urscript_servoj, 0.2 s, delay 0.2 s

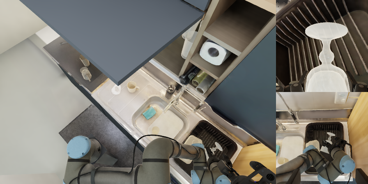R joints -73 -55 -112 -78 84 15, 375 -315 612, 46 2 -89, 0 -100 -1, 88. L joints -138 -157 -67 -34 127 -21, 566 -337 86, 58 24 -78, -26 -85 -46, 61. Camera 133 -41 1290, 32 30 -90, 68 -73 0
servoj([-1.2758, -0.9552, -1.9527, -1.3584, 1.4696, 0.2669]) # right
rq_move(0) # right
servoj([-2.4137, -2.7315, -1.1670, -0.5945, 2.2178, -0.3621]) # left
rq_move(78) # left

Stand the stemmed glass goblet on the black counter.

servoj([-2.3998, -2.7098, -1.1606, -0.5580, 2.1545, -0.3977]) # left
rq_move(194) # left
